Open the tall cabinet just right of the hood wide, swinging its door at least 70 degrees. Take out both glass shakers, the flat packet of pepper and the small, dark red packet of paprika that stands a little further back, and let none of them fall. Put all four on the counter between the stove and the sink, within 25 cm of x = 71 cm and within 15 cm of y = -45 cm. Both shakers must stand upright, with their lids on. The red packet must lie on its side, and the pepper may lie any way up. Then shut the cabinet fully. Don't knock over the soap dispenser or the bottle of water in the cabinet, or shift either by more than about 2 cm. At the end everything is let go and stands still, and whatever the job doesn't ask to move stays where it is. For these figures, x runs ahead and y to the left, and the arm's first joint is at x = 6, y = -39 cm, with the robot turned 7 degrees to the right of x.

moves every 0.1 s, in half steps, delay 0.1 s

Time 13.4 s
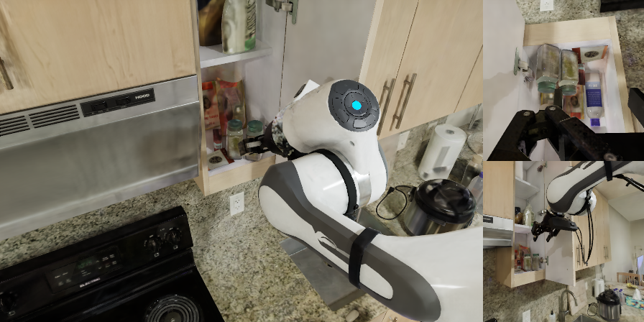C538 R512610406474566570406500465070e583581257

R506510511
R502504506
hold
R499498496
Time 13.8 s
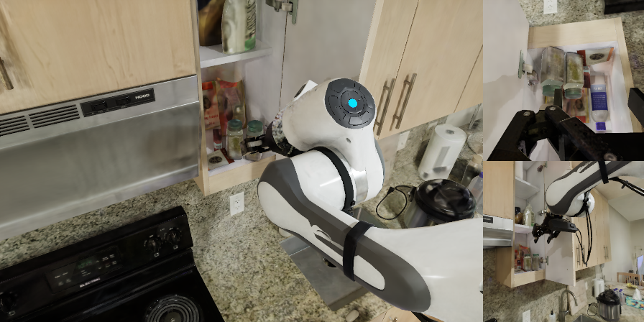C538 R513611408475567570406500467070e582581259

R500500496
R502500495
R502502495
R502502495
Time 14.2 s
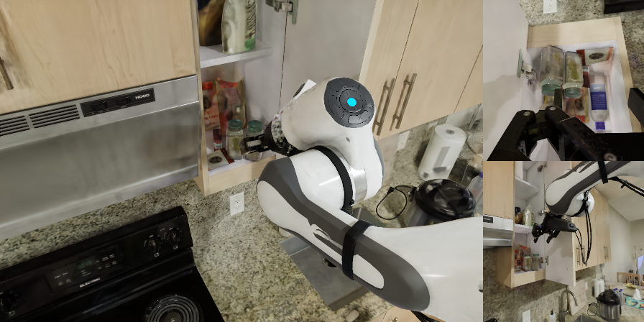C538 R513611408475567570406500466070e582581259

R502500495
R503500497
R503498497
R501498497
R499496498e509500501
R494488502498498505500e521492516
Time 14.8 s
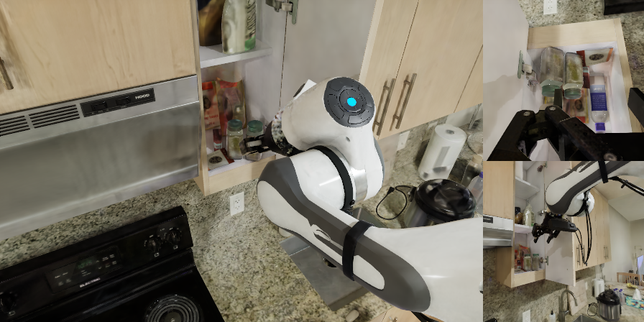C538 R513611408475567570406500466070e582580259

R486478509493498509500e537480537
R480468520487500516500e557466568
R472468540481504518500e566456603
R470478562477510517500e563448636
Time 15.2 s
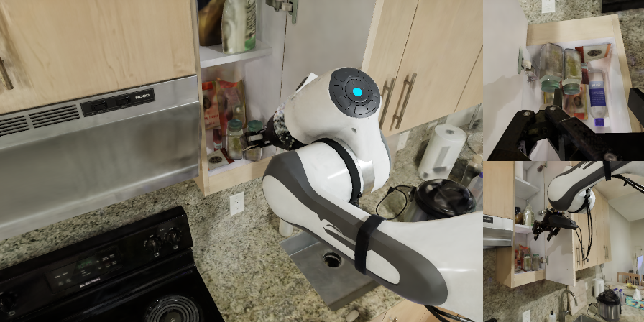C538 R513607408474568569406497466070e586579262

R469496588473514514500e549448661
R470516609475520507500e527454678
R472532626477526502500e501462681
R473542634483532494500e476472675
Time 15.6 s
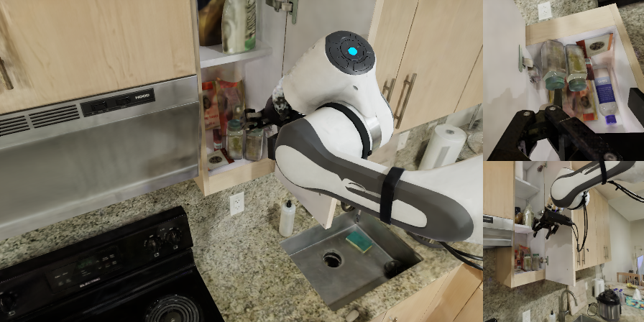C538 R513605418475573564404489474070e595573279

R472544632490534489500e453482660
R473540623497534486500e438492638
R473530606503532484500e432498610
R474520586507526485500e435502584
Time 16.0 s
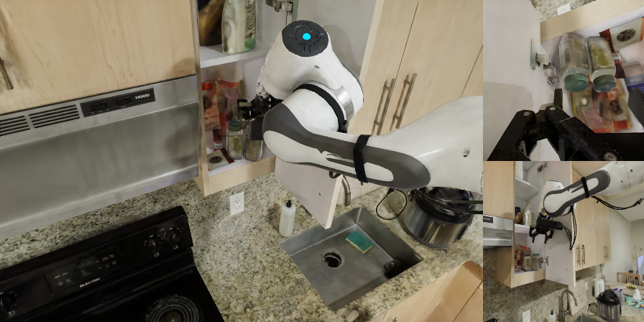C538 R513611437492577563400495492070e591570301

R475510560507518489500e449502557
R477504536504512494500e465502537
R480502520504506499500
R483502511
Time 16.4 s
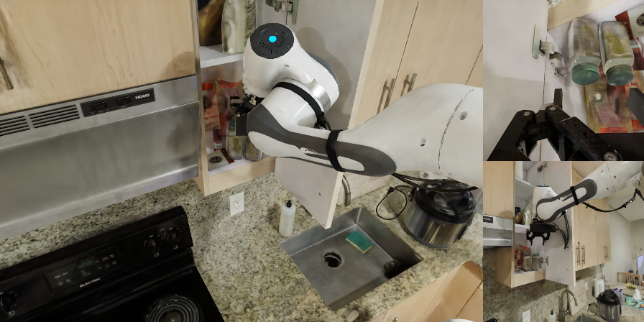C538 R512612444500576565400500499070e586571308

R485504506
R484506504
R482508503
R484508502
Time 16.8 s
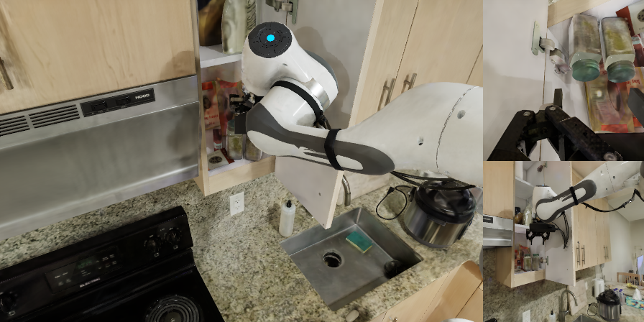C538 R512612444500576566400500500070e586571308

R489506504
R493504505
R498500505
hold
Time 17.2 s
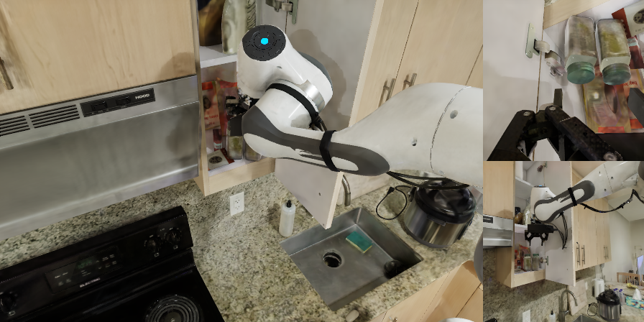C538 R510613444500576566400500500070e585571309

hold
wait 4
R503502497499504503500
R507504495498510505500
R515506490497520510500
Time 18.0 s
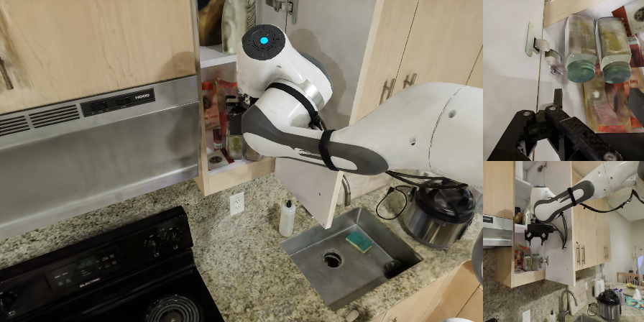C538 R510613445501575566400499501070e585571309

R522510485497530514500
R530512478494538517500
R535514474495544521500
R539512468493548522500
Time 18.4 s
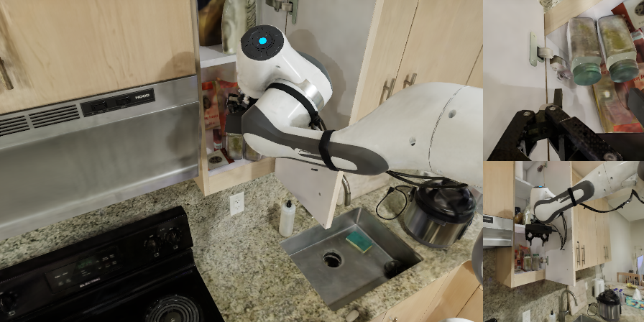C538 R512614444504576564402492516070e585571309

R541512466494550524500
R542512463494550524500
R542512463494550524500
R538514469491548522500
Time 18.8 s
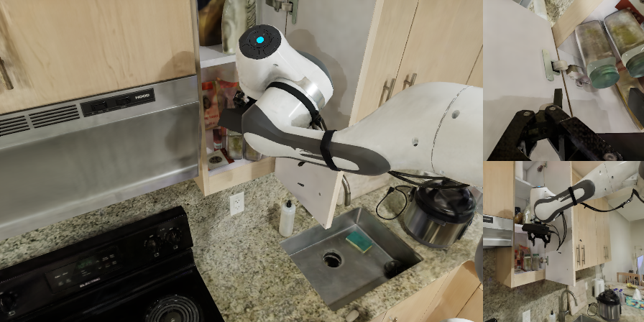C538 R517616442510579561410481540070e585571309

R529516474488544524500
R514522491482544526500
R500522506478542527500
R484526527474542527500
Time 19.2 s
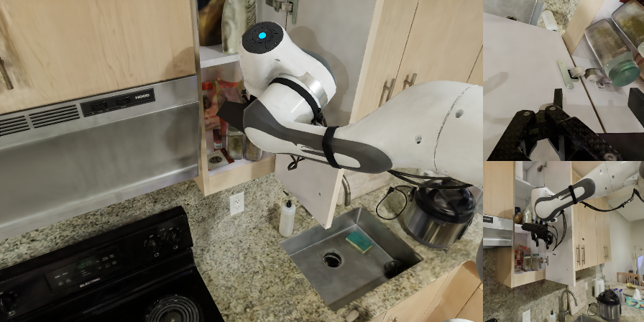C538 R521618440513583555424473559070e584571309

R472530546471542526500
R465532556471540526500
R463530561470540524500
R468524550475532518500
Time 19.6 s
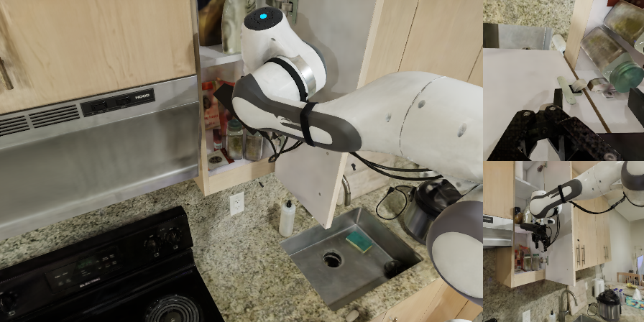C538 R518622445510591541442472576070e576572316

R473516542480526514500
R479508525486516509500
R487502511491510505500
R494500502493506505500
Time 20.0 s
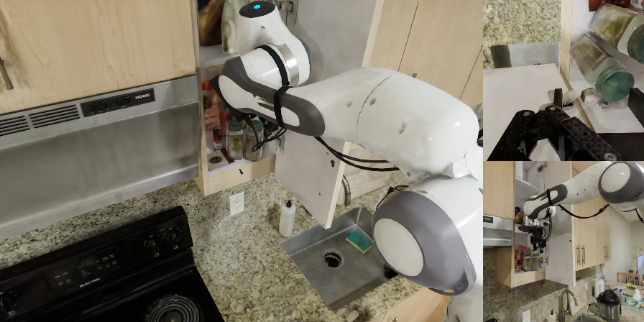C538 R515625451508594533452474584070e567576323

R499500496493504505500
R500500494493502505500
R500502494493502505500
R500502496
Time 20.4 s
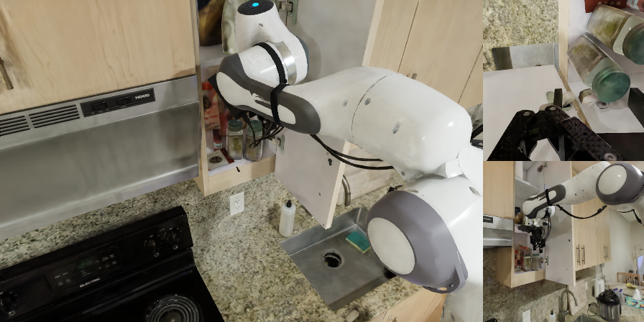C538 R514624451508594532454475585070e565577324

hold
hold
hold
hold
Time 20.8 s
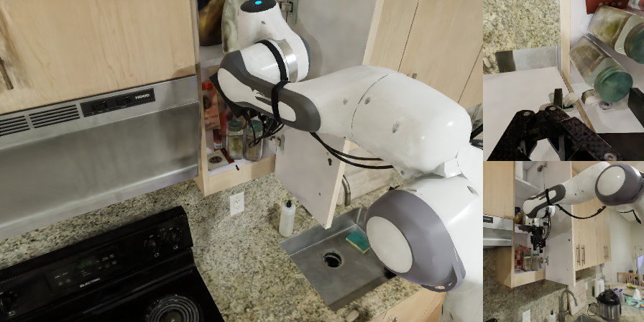C538 R514624451507595530455476586070e565577325

hold
hold
hold
hold
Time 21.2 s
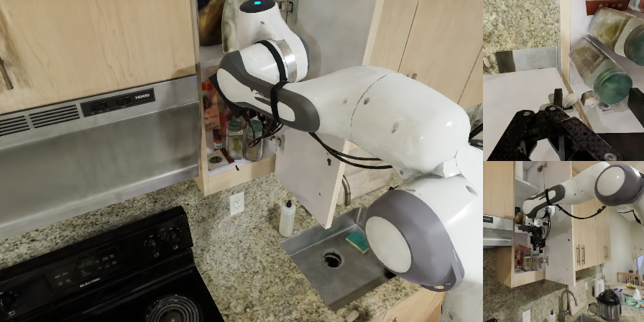C538 R514624451507595530455476586070e565577325

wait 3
R495500508
R490502519
R485508533
R479516548
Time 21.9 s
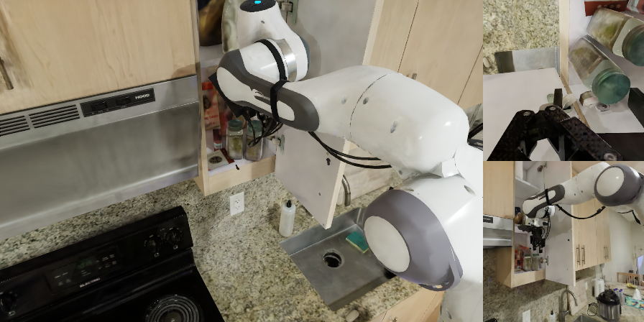C538 R513624452506595530454476586070e564578326

R484528549
R487538545
R494538534
R495534527
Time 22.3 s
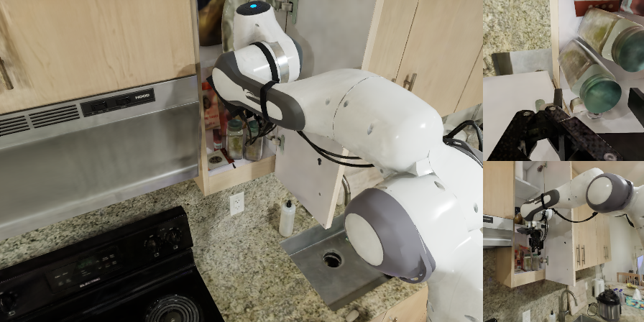C538 R512629457507595529454477586070e561580330

R495520521
R494510519
R495502515
R494498513505498502500
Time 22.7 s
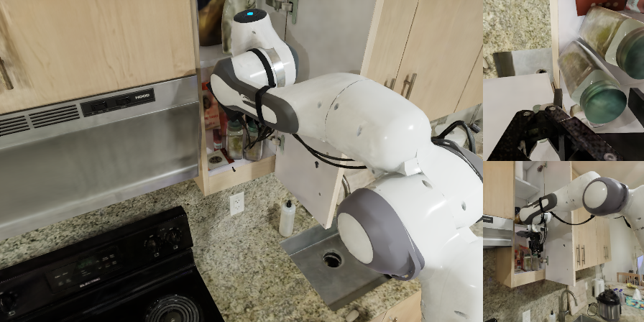C538 R512632458508596528454479586070e559582332

R494496513505498502460
R494496513505500502460
R495498510504500500460
R497498510504500500460
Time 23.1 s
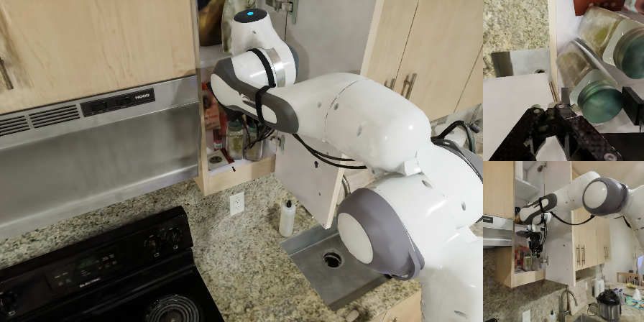C538 R512632458508596529454478586055e559582332

R497500510504500500460
R497500510504500500460
R500492504503500501460
R504484499
